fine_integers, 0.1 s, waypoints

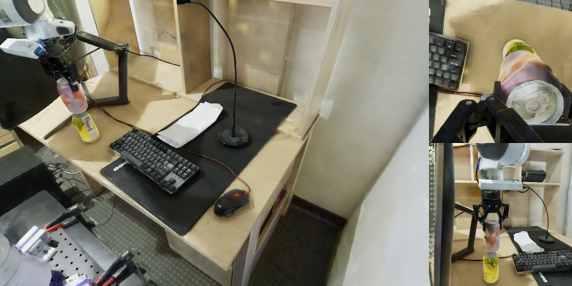R 420 369 234, 0 -1 -100, -17 98 -1, 64. Camera 105 -478 624, 61 44 -65, 58 -81 -1
42036,36938,23415,2749,-31242,135,6444

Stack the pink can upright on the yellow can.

41850,37543,22215,2721,-31249,49,6412
